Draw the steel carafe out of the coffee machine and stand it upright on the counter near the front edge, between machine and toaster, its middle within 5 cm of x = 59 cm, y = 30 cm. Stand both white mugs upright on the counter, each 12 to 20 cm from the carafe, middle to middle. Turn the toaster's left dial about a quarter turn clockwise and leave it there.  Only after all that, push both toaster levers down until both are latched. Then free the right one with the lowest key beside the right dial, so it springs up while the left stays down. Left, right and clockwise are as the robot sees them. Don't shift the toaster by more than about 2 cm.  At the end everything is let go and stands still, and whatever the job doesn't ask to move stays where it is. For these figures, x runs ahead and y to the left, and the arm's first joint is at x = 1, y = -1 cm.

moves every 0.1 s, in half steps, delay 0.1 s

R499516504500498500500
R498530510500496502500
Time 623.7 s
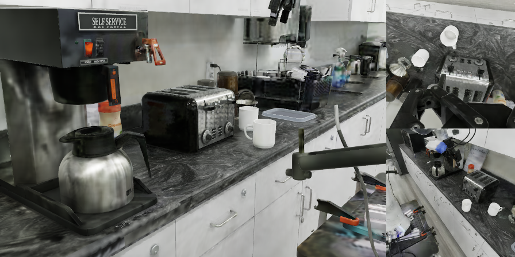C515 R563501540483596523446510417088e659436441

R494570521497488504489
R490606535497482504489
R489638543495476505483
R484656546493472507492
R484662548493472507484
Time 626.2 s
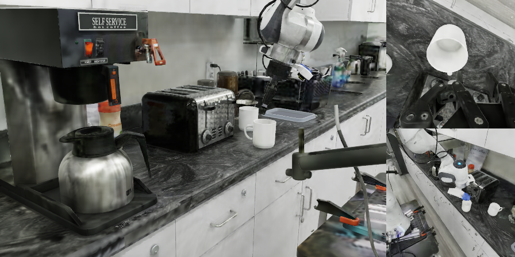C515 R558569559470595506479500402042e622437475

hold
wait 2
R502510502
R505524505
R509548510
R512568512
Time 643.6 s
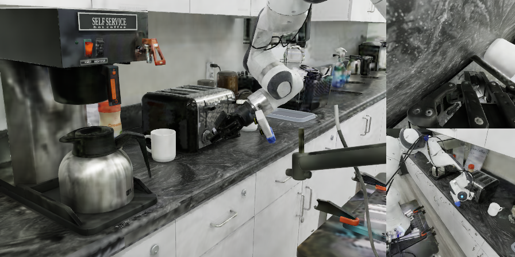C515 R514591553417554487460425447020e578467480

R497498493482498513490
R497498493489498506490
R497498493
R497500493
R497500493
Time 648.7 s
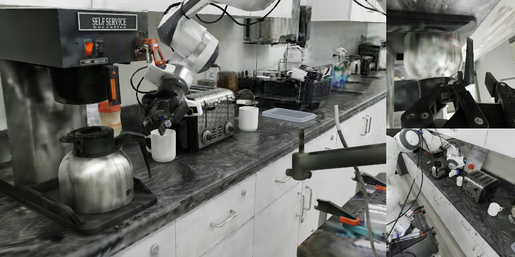C515 R475564474475553419592486463040e575467469

R493504491501492506500
R493500491501494506500
R493502491501494504500
R493502493499494504500
R495504493
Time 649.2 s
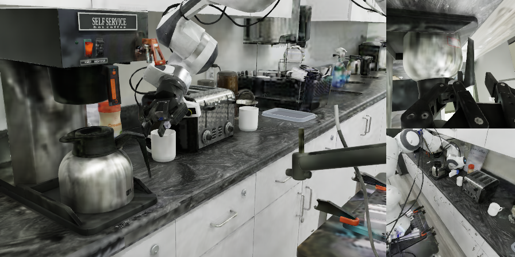C515 R474564473476553419593488464040e574468469

R497504495
hold
hold
hold
R500496502
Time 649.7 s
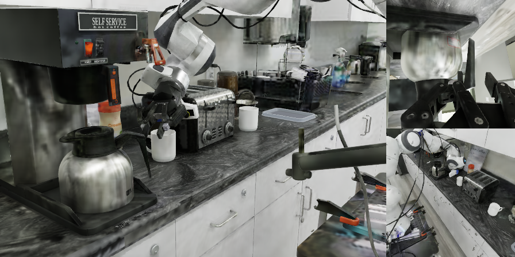C515 R474565473477553418593488466040e573469468

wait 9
R498504486
R497508471
R494516454500502500506
R491524444502502500506
R487532443502504498505
R485538445504504499500
R495536448504506499500
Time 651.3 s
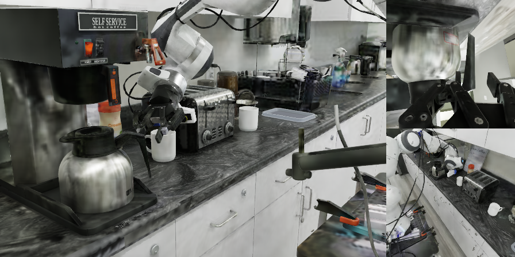C515 R472567464478552417594488468046e573469466

R502532452504506499500
R519524450504506499500
R529516448504506501500
R532506455504506503500
R533500461502506502500
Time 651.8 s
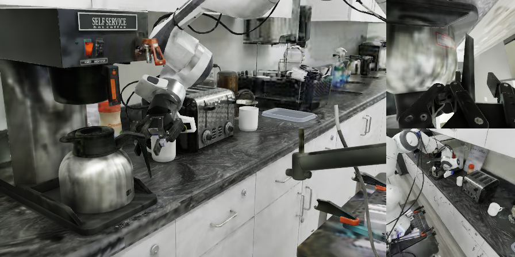C515 R473571455479553418594487467046e573468462

R529496472
R523498484
R518498491
R513500494
R513500494
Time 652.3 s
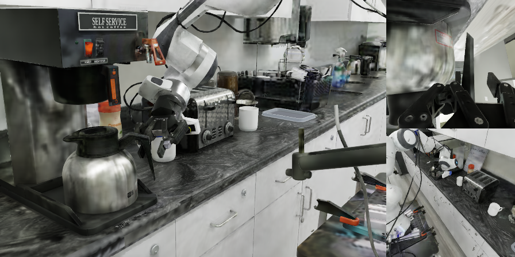C515 R475571453478552417593487467046e574466460

R511500494
R511500494
R511500496
R507500497
R504500499
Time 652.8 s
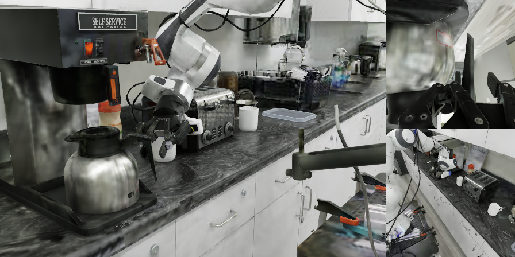C515 R476571452476553419593488465046e576464460

hold
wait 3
R497500504500490500500
R497502506498480500500
R497502508494460499500
R492506513492442499500
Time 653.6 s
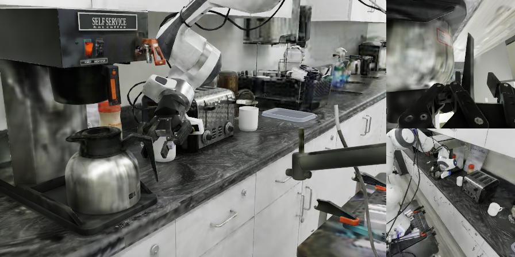C515 R478570451480552417595489470046e575466461

R487514518492436499494
R484524522492434499494
R483534519494446497495
R485536516496458497500
R488534512499472496500
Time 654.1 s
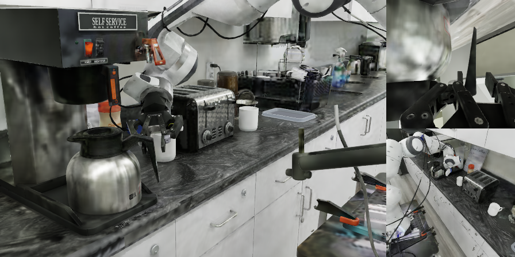C515 R477568453506547412599490502040e568479467

R492528511501480496500
R496520510501486496493
R499516508501490496493
R499514508501492496490
R497512506501494496495
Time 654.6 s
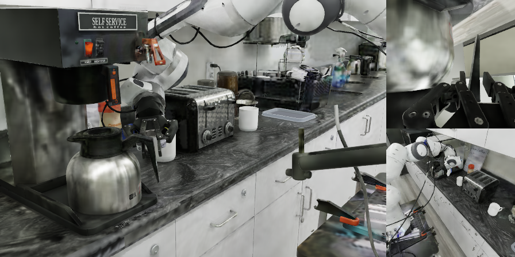C515 R477571453513547412599489509032e565486470

R491504503500496498469
R488494500502498500472
R486488498502500500476
R490486496502500500485
R492486497502500502487
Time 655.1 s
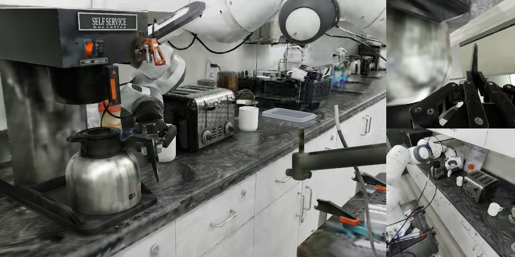C515 R477573454515547413599487510013e564490471

R494488497500502502487
R494488497500502502487
R497490495
R497490495
R497490495
R497490495
R497490495
R501478492499502506490
R506464491497502508490
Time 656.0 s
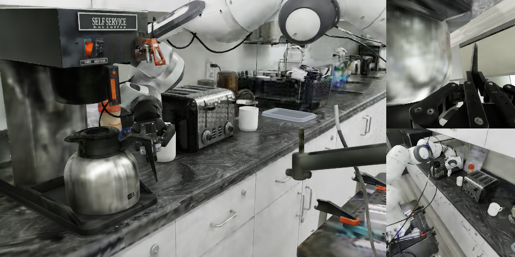C515 R476573454515548413599487510013e564489471

R513446486496502510490
R519432483496500511490
R521434483496500511490
R522442488496500513490
R521462493496500511490
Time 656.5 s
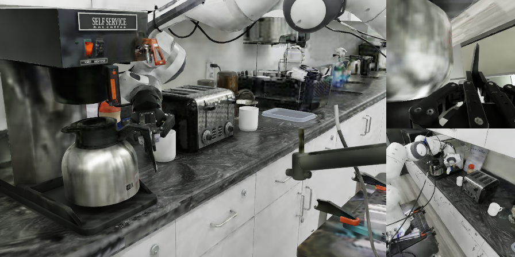C515 R476564451513548413599490510014e566483469

R520480499496500510490
R518492503497498508490
R516496503499498508490
R513496504499498508490
R511494504499498508490
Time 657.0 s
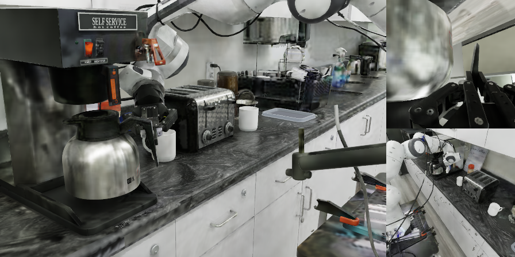C515 R477562450512547413599491509014e567479468

R510492504499498506490
R506492501
R502494500
hold
hold
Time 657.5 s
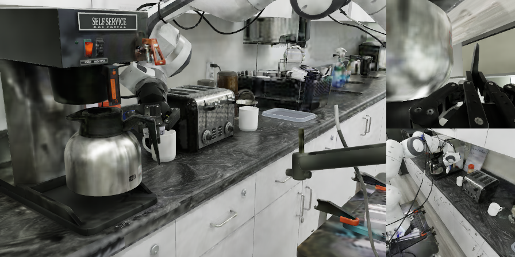C515 R479561451512547413599494510014e568478467

hold
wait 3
R506502511500510500490
R514502523500518500490
R530500540498534500490
R544492552498544502490
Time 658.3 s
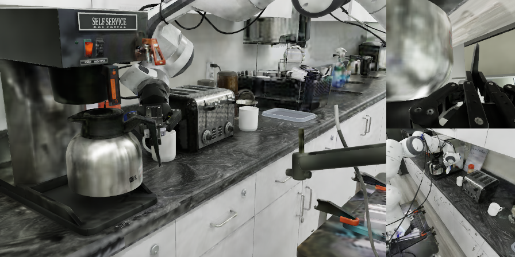C515 R479563453507548413600494504014e570474467

R555486558498552502490
R563480557498556502490
R566478554496558501490
R567476550496558501490
R565478547498556502490
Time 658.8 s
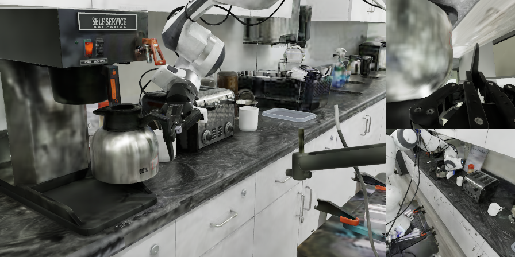C515 R486564466481549415596494475014e578462466

R565478549497556504490
R557482546499552504490e588424505
R552488543497550504490
R538508529496534499490
R524526516494520499490
